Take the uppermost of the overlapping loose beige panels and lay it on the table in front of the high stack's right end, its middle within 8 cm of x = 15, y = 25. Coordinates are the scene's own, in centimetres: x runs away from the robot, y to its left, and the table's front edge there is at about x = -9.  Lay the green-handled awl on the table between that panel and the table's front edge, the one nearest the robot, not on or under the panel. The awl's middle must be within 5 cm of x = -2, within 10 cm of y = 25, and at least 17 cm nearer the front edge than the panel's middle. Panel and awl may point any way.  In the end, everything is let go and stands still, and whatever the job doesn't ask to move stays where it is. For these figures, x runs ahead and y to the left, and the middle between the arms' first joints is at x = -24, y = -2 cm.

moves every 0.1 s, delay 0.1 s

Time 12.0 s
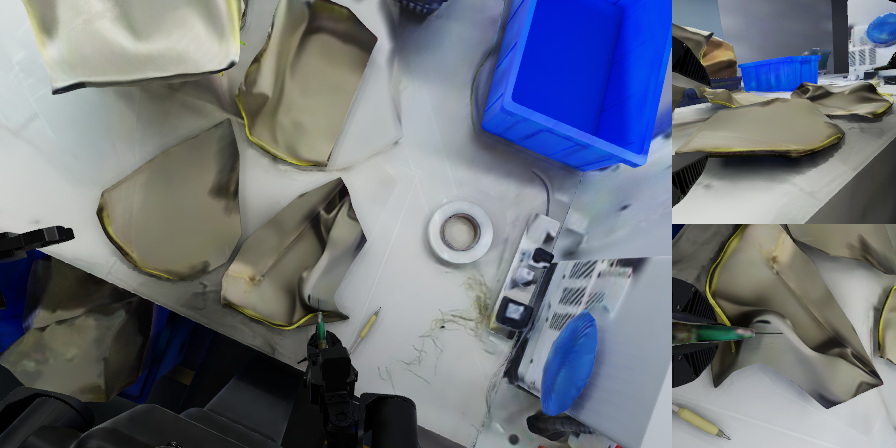C584 R486751218481581555598514512018e537725126 L353755273593524529474597502059e322688205

R444499509501476500490e511499558
R444501510500476500490e510494562
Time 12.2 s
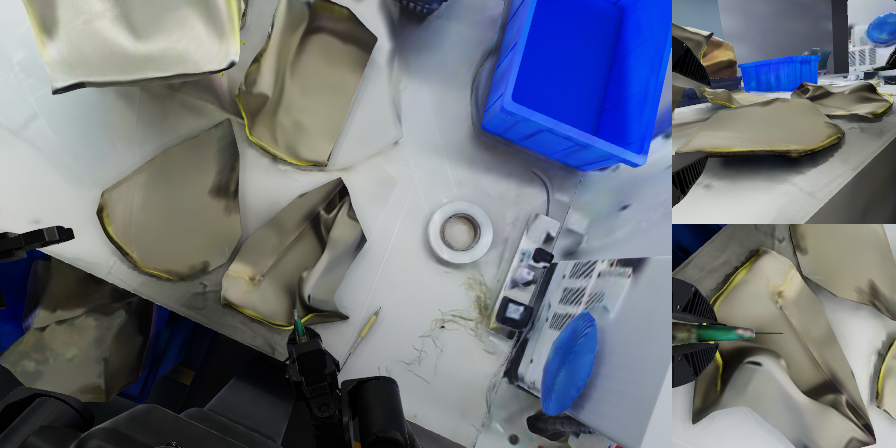C584 R474750219472581551595514529018e538726137 L353755273593524529474597502059e322688205

R447503510500476499490
R445504509500476500490
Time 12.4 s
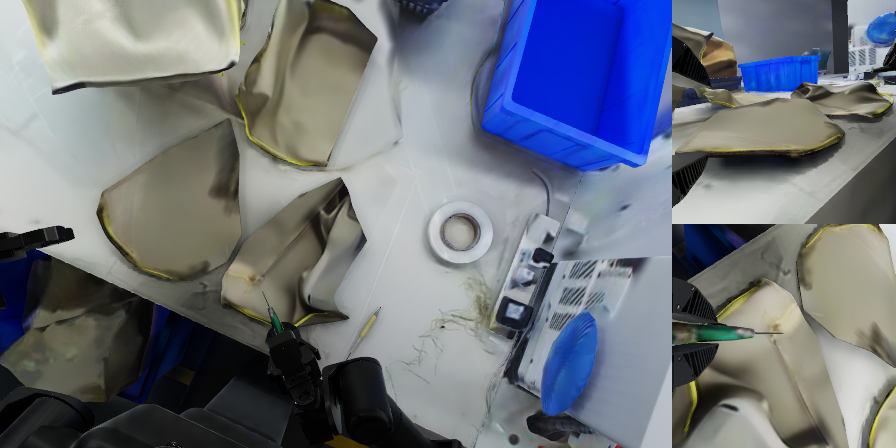C584 R463751221464581546588514545018e539725150 L353755273593524529474597502059e322688205

R446506510500476500490e485494557
R448507511501477500490e485489556
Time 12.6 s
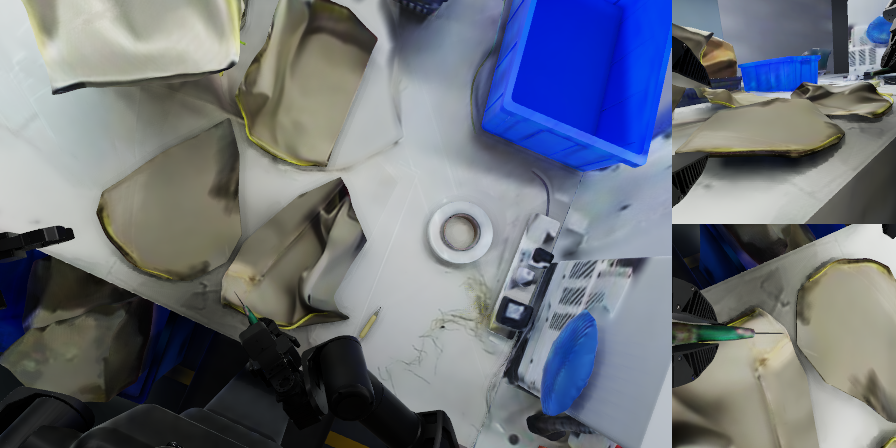C584 R451752223456581538579515559018e535726162 L353755273593524529474597502059e322688205

R450510512501477499490
R447512511500477499490
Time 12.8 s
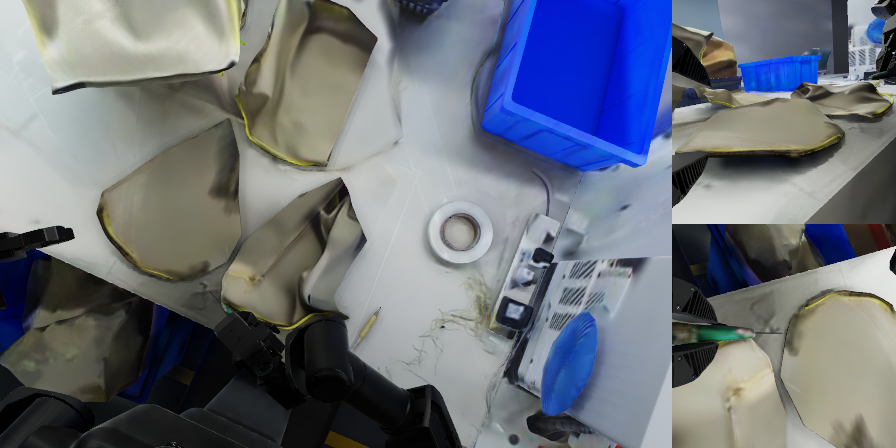C584 R441754225450581531568514572018e531724172 L353755273593524529474597502059e322688205

R448517513500479500490e475485543
R449521513500481500490e486474545
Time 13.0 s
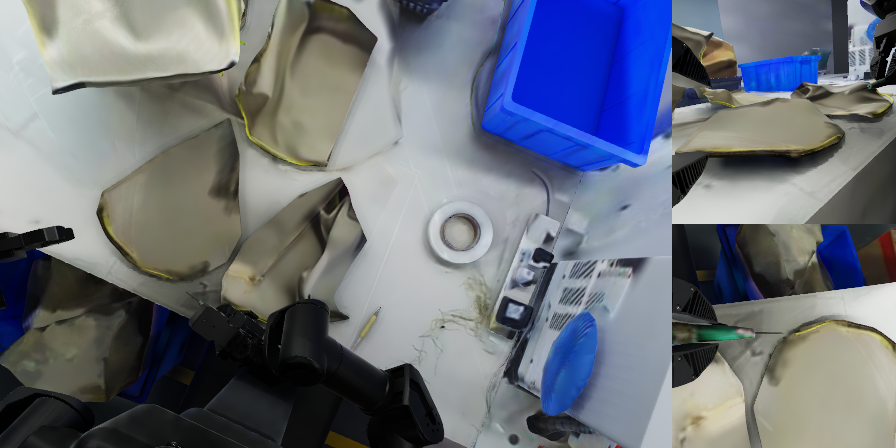C584 R430757228446581522555515582018e524722181 L353755273593524529474597502059e322688205

R463530511501486499490
R475536507501491498490
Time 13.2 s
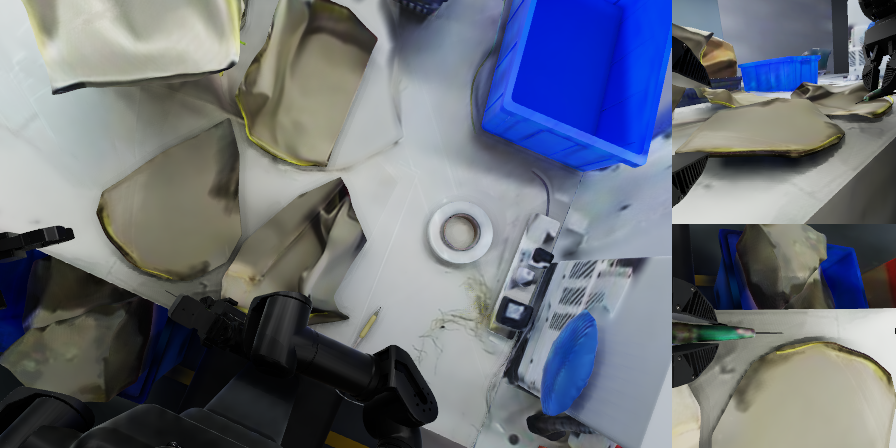C584 R420762231443580516545515588018e521718189 L353755273593524529474597502059e322688205

R489532502500496498490
R494522500
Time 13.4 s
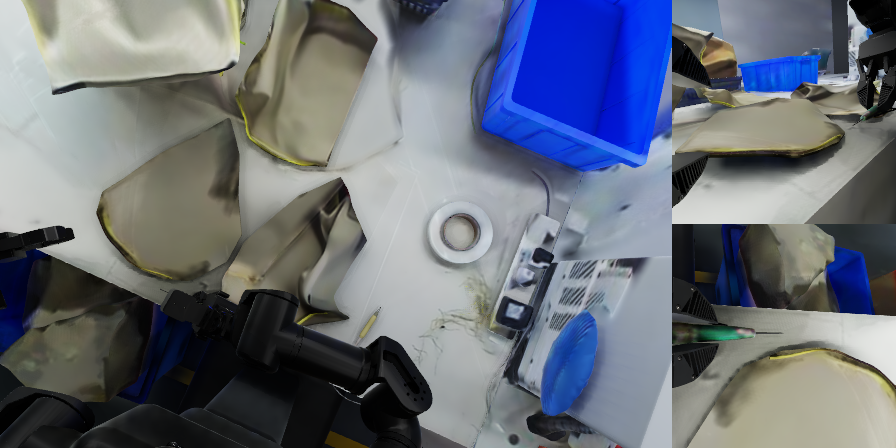C584 R416769232443581513541514590018e520716192 L353755273593524529474597502059e322688205

R498514500e502496503
R499510499e503495504
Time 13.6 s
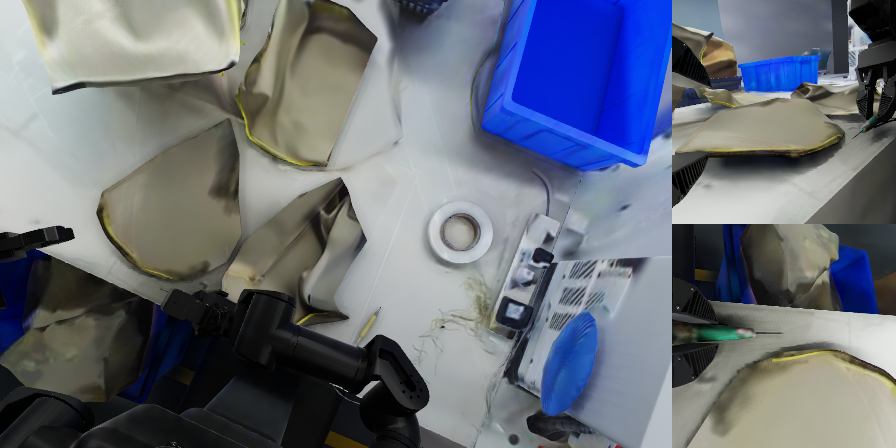C584 R414774232443581513540514590018e520716193 L353755273593524529474597502059e322688205

R502505501
R501502500
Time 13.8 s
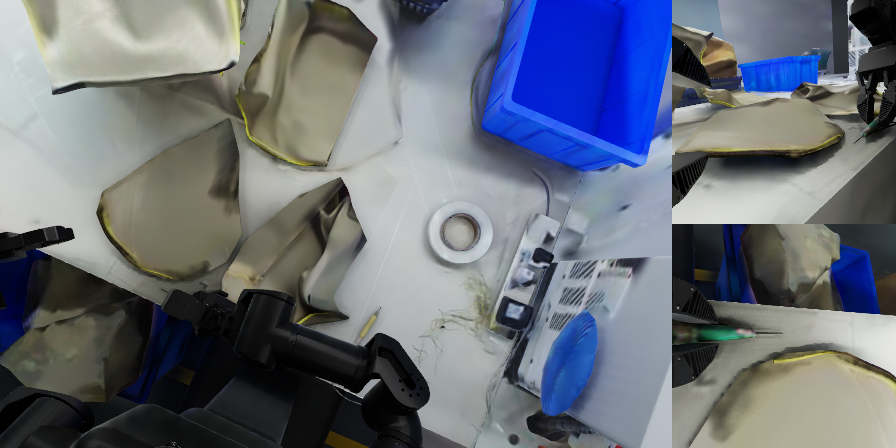C584 R414775232443581513540514590018e520715193 L353755273593524529474597502059e322688205

R500499501
hold
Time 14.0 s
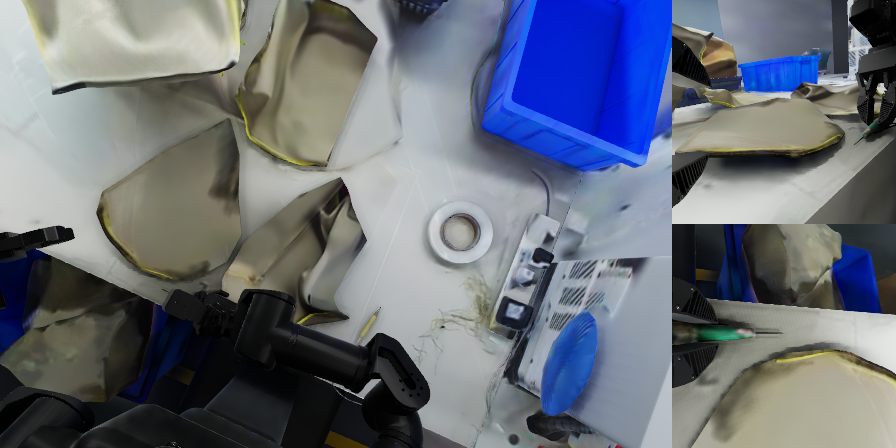C584 R415775232443581513540514590018e520715193 L353755273593524529474597502059e322688205

hold
R500499500500500500519
R500499500500500500519
R499498500500500500516
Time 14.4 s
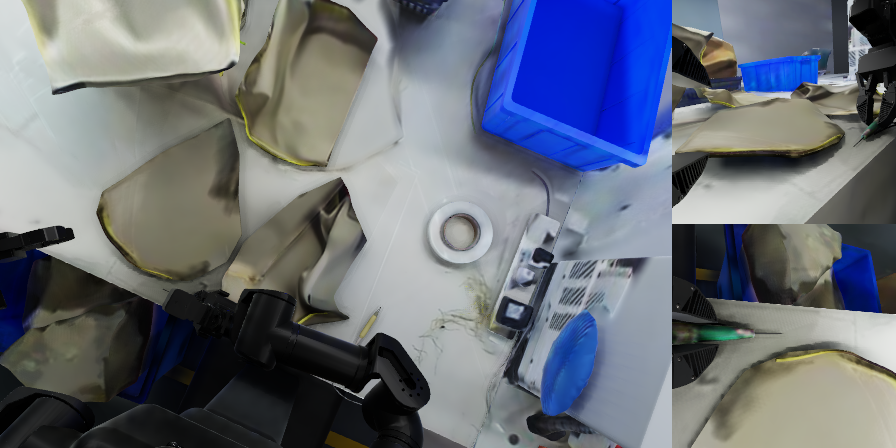C584 R415775232443581513540514590024e520715193 L353755273593524529474597502059e322688205

R500497500500500500507
R502491499
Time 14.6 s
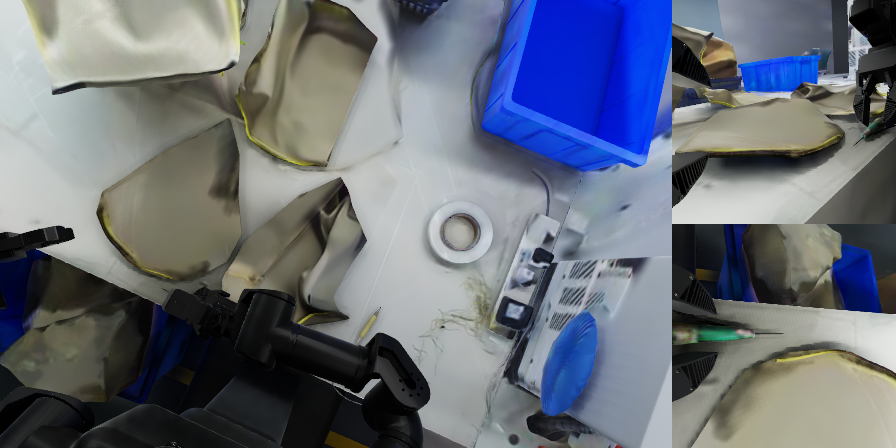C584 R415775232443581513540514590034e520715193 L353755273593524529474597502059e322688205

R503484499
R511472498500502500505
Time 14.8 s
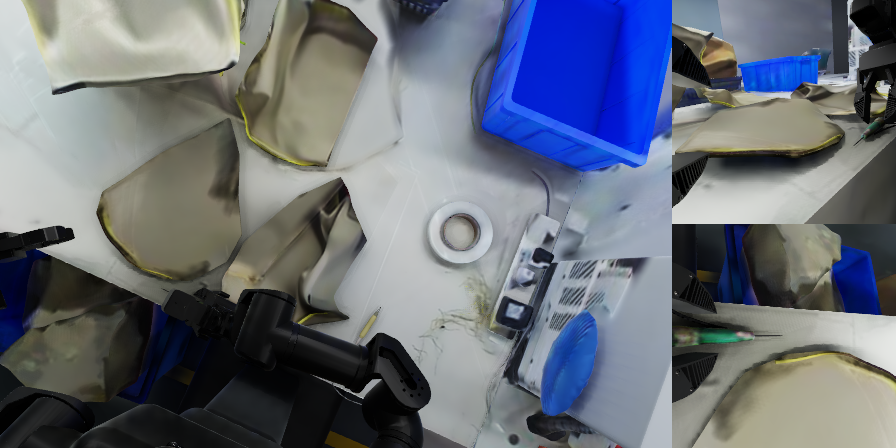C584 R415773232443581512540514590035e521715194 L353755273593524529474597502059e322688205

R519463497501505500505
R523460496501507501510e518496494
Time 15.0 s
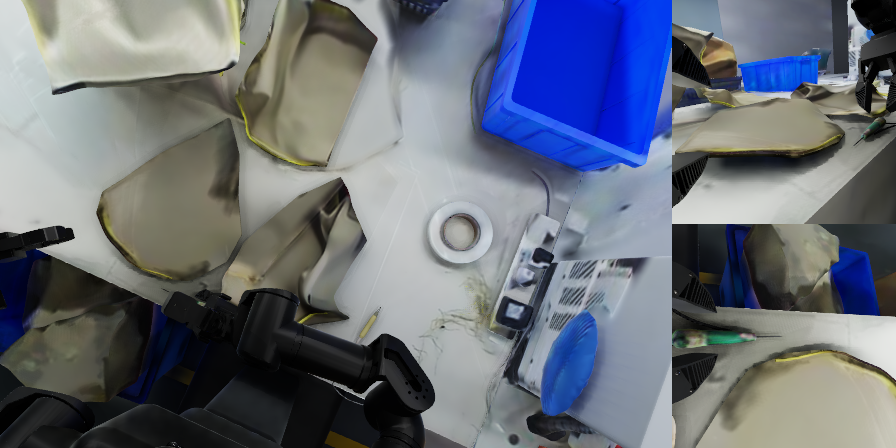C584 R419765231444582515543513589039e523714193 L353755273593524529474597502059e322688205

R525462494500508501508e522493495
R522473499501507500509
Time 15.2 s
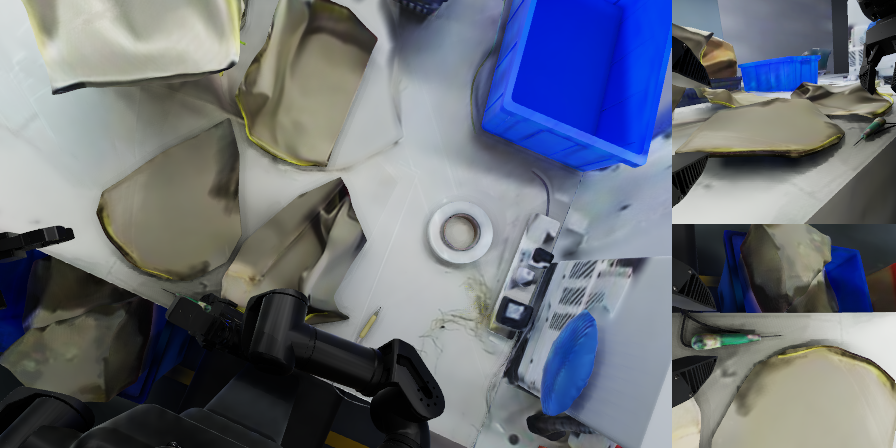C584 R423759229444581516547515587043e525714192 L353755273593524529474597502059e322688205

R515482499501505500505
R507492498e511491501
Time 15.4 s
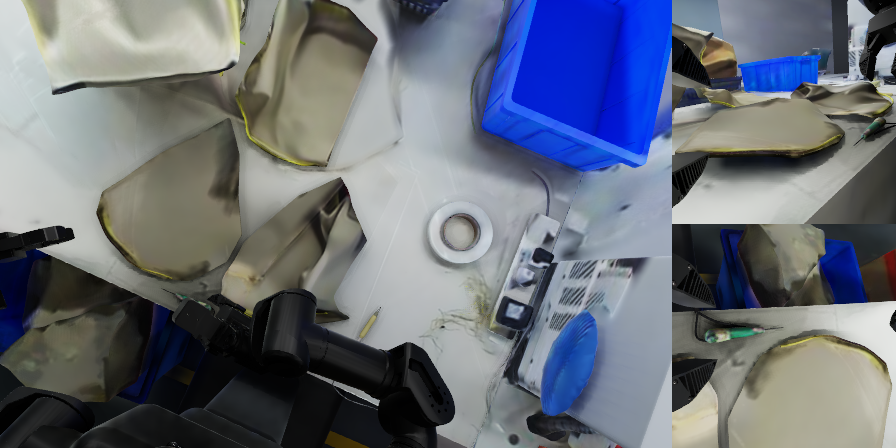C584 R427754229445581520551514585048e529712191 L353755273593524529474597502059e322688205

R502498500e508492503
hold
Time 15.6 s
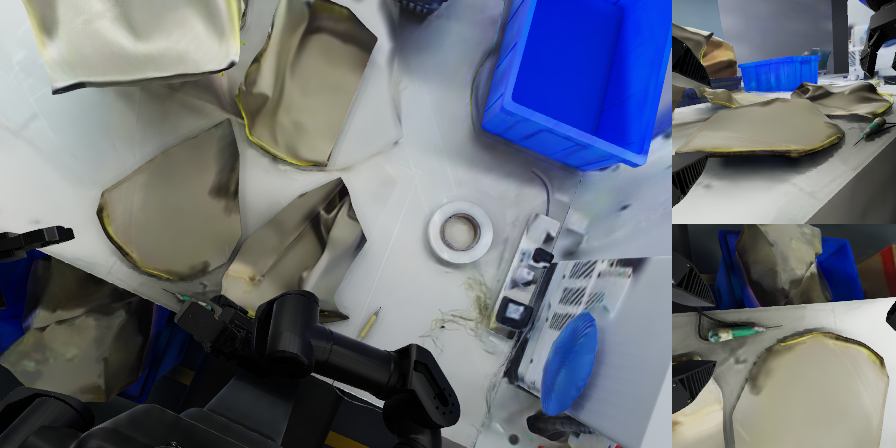C584 R428752229445581521553514584049e530711191 L353755273593524529474597502059e322688205

hold
hold
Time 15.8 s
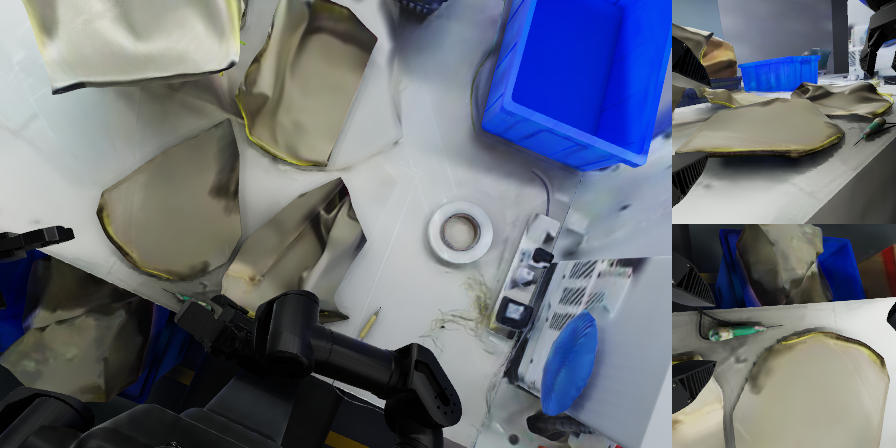C584 R428752229446581521552514584049e531711192 L353755273593524529474597502059e322688205

hold
hold
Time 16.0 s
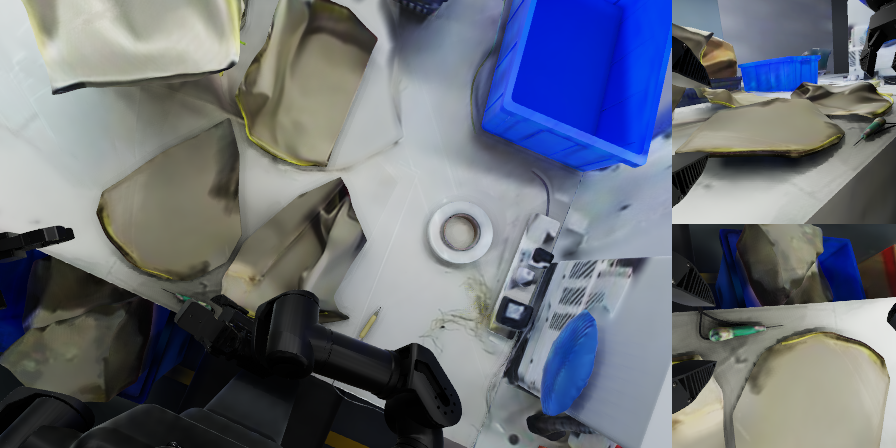C584 R428753229446581521552514584049e531711192 L353755273593524529474597502059e322688205

hold
hold
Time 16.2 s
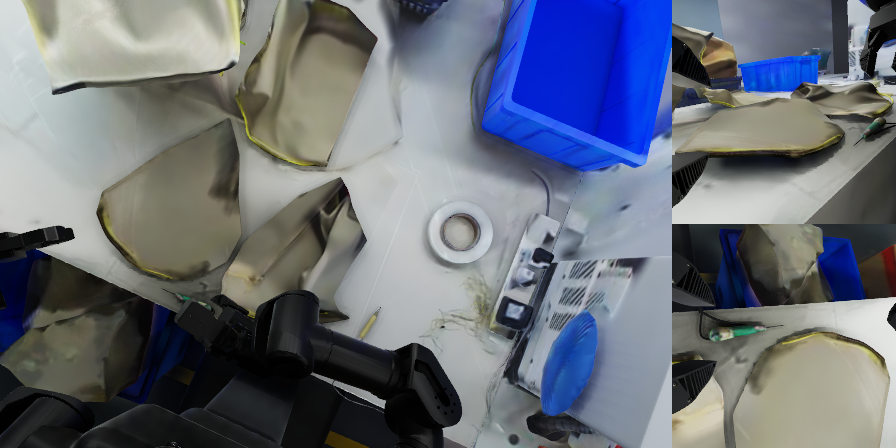C584 R428753229446581520552514584049e531711192 L353755273593524529474597502059e322688205

hold
hold
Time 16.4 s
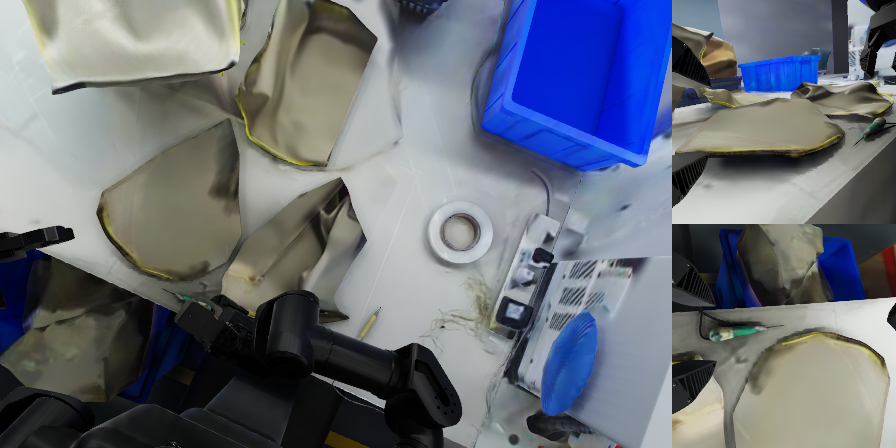C584 R428753229446581520552514584049e531711191 L353755273593524529474597502059e322688205

hold
hold
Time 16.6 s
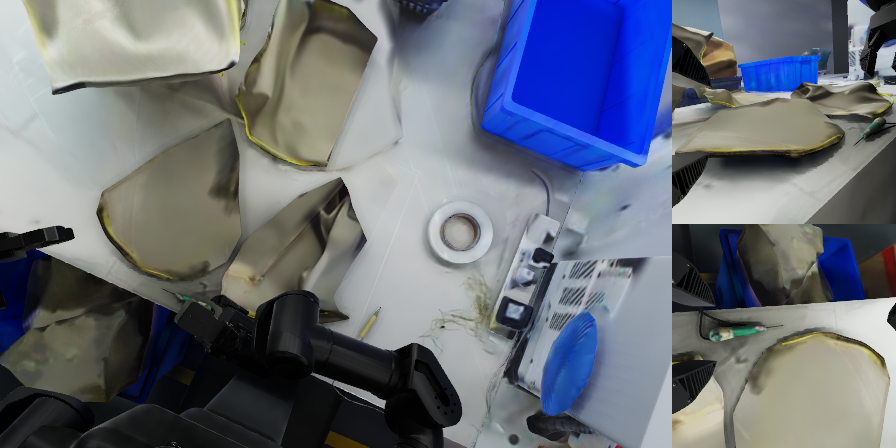C584 R428753229446581520552514584049e531711191 L353755273593524529474597502059e322688205

hold
hold
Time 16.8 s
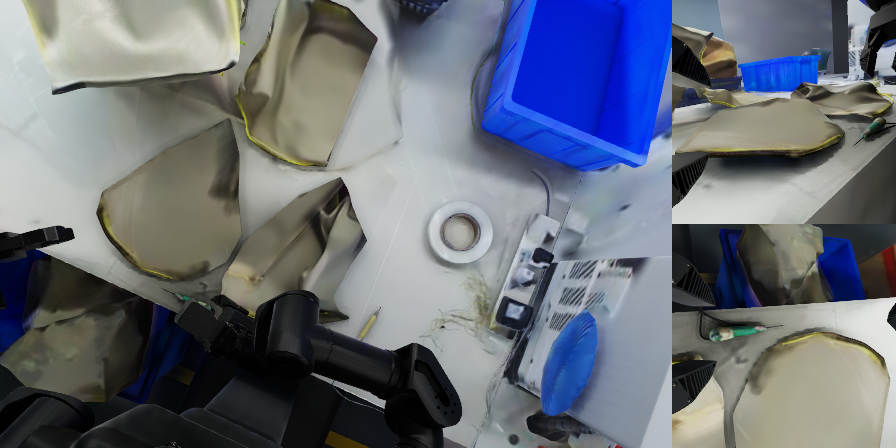C584 R428753229446581520552514584049e531711191 L353755273593524529474597502059e322688205

done
